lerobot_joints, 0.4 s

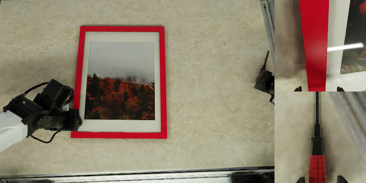R joints -6 94 46 -15 9 17, 350 -461 32, 43 -20 -88, -43 -90 0, 41. L joints -32 93 52 -44 8 -30, 226 227 36, 0 -18 -98, -4 -98 17, 42. Camera 141 9 758, 25 -1 -97, -4 -100 0
{"right_j1.pos": -5.6, "right_j2.pos": 93.6, "right_j3.pos": 45.5, "right_j4.pos": -14.7, "right_j5.pos": 8.7, "right_j6.pos": 17.4, "right_grip.pos": 44, "left_j1.pos": -31.9, "left_j2.pos": 93.3, "left_j3.pos": 52.4, "left_j4.pos": -43.6, "left_j5.pos": 8.4, "left_j6.pos": -30.0, "left_grip.pos": 44}

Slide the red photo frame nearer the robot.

{"right_j1.pos": -5.0, "right_j2.pos": 96.3, "right_j3.pos": 44.0, "right_j4.pos": -11.1, "right_j5.pos": 9.0, "right_j6.pos": 17.5, "right_grip.pos": 42, "left_j1.pos": -31.8, "left_j2.pos": 95.1, "left_j3.pos": 49.6, "left_j4.pos": -39.9, "left_j5.pos": 8.4, "left_j6.pos": -29.7, "left_grip.pos": 44}
